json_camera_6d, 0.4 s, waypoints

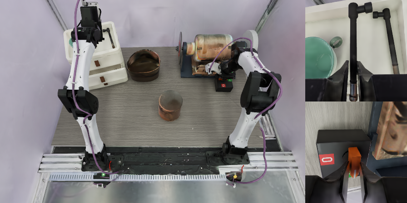R 401 -139 1011, -21 26 94, -4 -97 26, 18. L -283 -321 871, -27 -46 85, 96 -11 25, 11. Camera 909, -4 -49 -87
{"right": {"position": [0.401, -0.139, 1.011], "rotation": [-0.978, -0.017, -0.210, -0.038, -0.966, 0.257], "gripper": 0.018}, "left": {"position": [-0.283, -0.321, 0.871], "rotation": [0.020, -0.883, -0.469, 0.963, -0.110, 0.248], "gripper": 0.011}}

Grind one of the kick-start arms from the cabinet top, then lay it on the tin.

{"right": {"position": [0.402, -0.139, 1.009], "rotation": [-0.977, -0.027, -0.212, -0.031, -0.963, 0.266], "gripper": 0.034}, "left": {"position": [-0.267, -0.287, 0.793], "rotation": [0.005, -0.851, -0.525, 0.959, -0.144, 0.243], "gripper": 0.000}}
